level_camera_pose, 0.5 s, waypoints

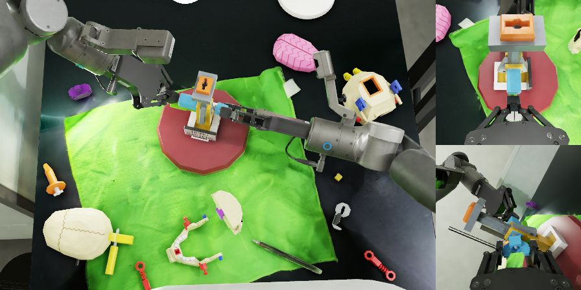R 18 795 316, -97 0 26, 13 87 48, 39. L -76 798 340, 68 71 -16, -23 0 -97, 0. Camera 891, 0 95 31, 100 0 0
R505699329403500526513587548039 L481699335568571484477500403000

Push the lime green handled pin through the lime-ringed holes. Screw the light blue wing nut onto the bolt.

R504699329403499525503599513000 L482699334569571483476500403000
